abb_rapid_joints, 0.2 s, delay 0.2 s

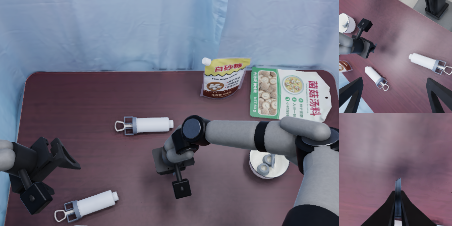R joints -59 21 -92 -88 -50 -28 -54, 315 16 79, -2 0 -100, -25 97 1, 7. L joints -60 109 -69 -121 -4 -64 -48, 214 248 355, -10 -55 -83, -56 72 -41, 78. Camera 20 24 1166, 39 0 -92, 0 -100 0
T_ROB_R: MoveAbsJ [-58.5,20.6,-91.9,-88.3,-50.1,-28.0,-54.0], vmax, fine, tool0;
T_ROB_R: g_MoveTo 6.7;
T_ROB_L: MoveAbsJ [-60.2,108.5,-68.5,-120.7,-4.2,-64.0,-47.7], vmax, fine, tool0;
T_ROB_L: g_MoveTo 78.1;

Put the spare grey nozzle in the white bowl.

T_ROB_R: MoveAbsJ [-66.8,38.0,-93.6,-95.8,-51.1,-32.5,-46.6], vmax, fine, tool0;
T_ROB_R: g_MoveTo 0.0;
T_ROB_L: g_MoveTo 78.3;
